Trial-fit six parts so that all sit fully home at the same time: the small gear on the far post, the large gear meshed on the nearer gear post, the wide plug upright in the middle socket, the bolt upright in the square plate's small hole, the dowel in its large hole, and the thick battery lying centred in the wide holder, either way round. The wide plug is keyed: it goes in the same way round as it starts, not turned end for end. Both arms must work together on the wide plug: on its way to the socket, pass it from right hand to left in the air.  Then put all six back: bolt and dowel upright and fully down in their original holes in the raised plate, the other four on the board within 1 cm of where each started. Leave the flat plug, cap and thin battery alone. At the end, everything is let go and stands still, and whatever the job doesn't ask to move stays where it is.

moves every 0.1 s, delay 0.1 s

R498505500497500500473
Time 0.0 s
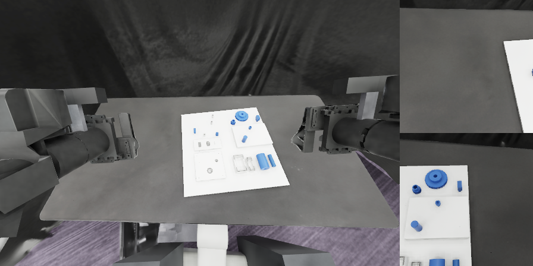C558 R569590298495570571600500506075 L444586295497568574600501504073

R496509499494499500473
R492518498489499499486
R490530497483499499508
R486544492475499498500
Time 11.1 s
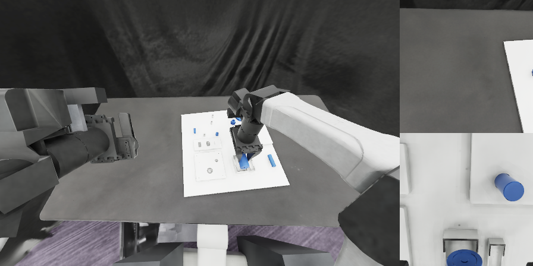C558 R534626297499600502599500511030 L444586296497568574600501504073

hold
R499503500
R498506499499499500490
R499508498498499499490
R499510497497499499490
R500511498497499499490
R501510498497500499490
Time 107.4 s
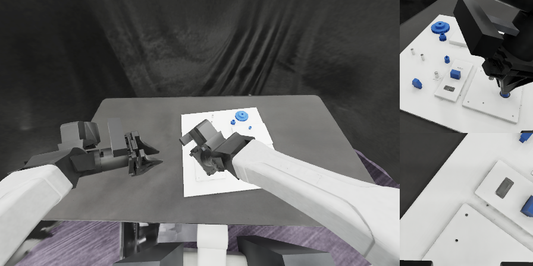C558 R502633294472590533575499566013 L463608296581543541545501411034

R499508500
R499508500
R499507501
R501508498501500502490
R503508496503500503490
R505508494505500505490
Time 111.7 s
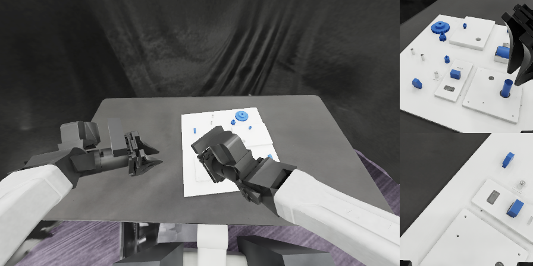C558 R505621291455573552575499566027 L463608296581543541545501411034

R511477526506506506500
R522490532501509503500
R530495536499511501500
R528497533497510501500
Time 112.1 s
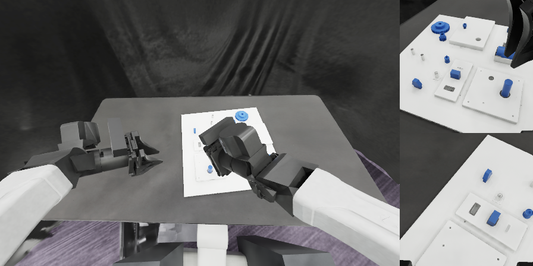C558 R511617298458570558581499559027 L463608296581543541545501411034

R527503529495509499500
R529511527492509498500
R530515525491509498500
R532515526491509498500
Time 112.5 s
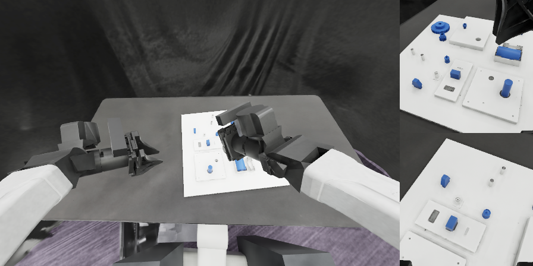C558 R522616307467572561588500548027 L463608296581543541545501411034

R533513526491509498500
R531511526492509498500
R532511526492509498500
R532513526491509498500
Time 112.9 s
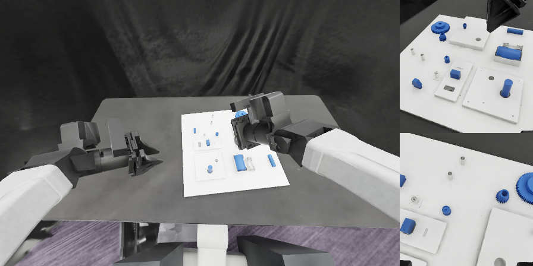C558 R533618315476577559593501537027 L463608296581543541545501411034

R532514526491509498500
R530514523492508498500
R526514518493506498500
R521513515493505498500
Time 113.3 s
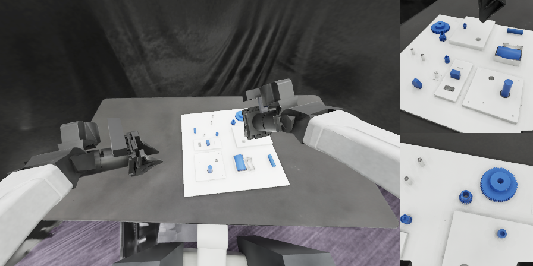C558 R543619322484581556596501527027 L463608296581543541545501411034

R517512514494504499500
R515511513495504499500
R513510511496503499500
R511510510496503499500
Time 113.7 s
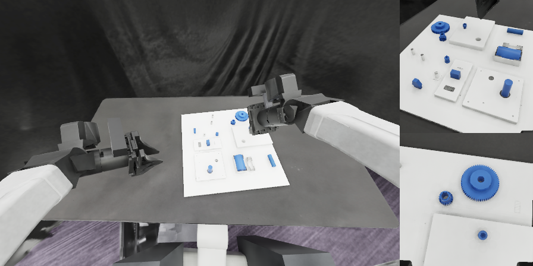C558 R548620325487583554598501522027 L463608296581543541545501411034

R510510510497502499500
R510510511497503499500
R511511511497503499500
R511511511497503499500
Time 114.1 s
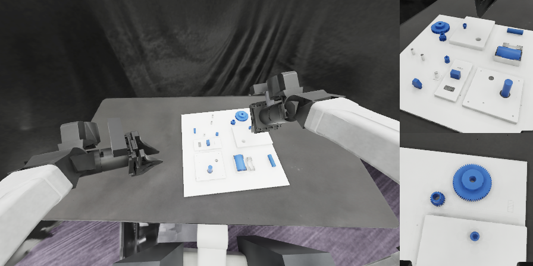C558 R550620326488584552598501520027 L463608296581543541545501411034

R508510509498502499500
R506510507
R504509507
R504509507
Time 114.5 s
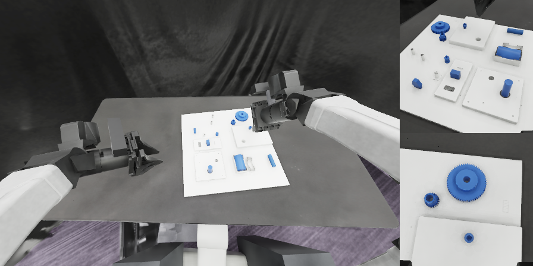C558 R551621327489585552598501519027 L463608296581543541545501411034

R504509507
R504508506
R503505504
R502500503
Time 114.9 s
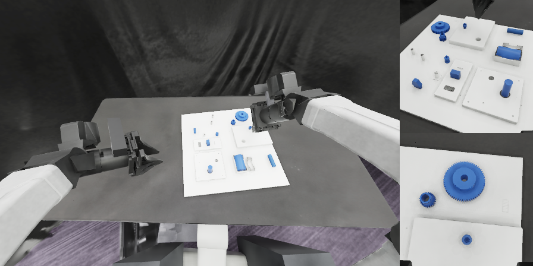C558 R552624328490586550598501518027 L463608296581543541545501411034

R500497503
R500497503
R500498502
hold
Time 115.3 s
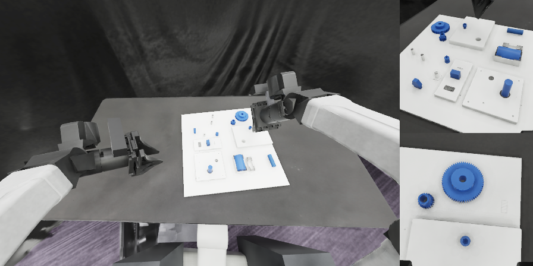C558 R552623328490586551598501519027 L463608296581543541545501411034

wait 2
R498501509503500500500
R497503517506500501500
R495505530511500502500
R494506537514500502500
R494505535513500502500
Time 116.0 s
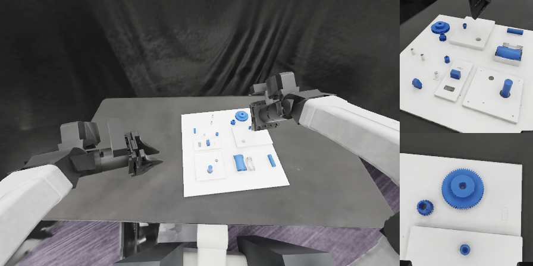C558 R551625333489583555598501519027 L463608296581543541545501411034

R495507528510500502500
R496510522507500501500
R498513515504500501500
R499513509501500500500
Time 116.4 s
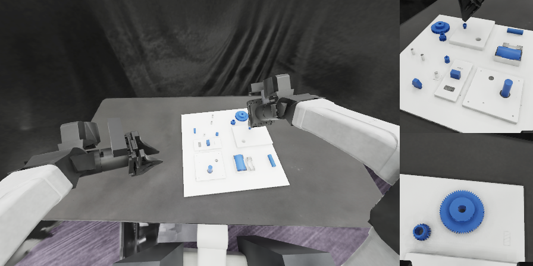C558 R550628339488579560598500519027 L463608296581543541545501411034

R499511505
R499507505
R499507504501500500500
R499509503500500500500
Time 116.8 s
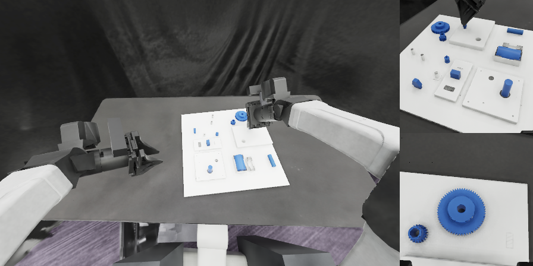C558 R550630339488580559598500519027 L463608296581543541545501411034

R500512502499500500500
R500513501498500500500
R499509502
R499505502
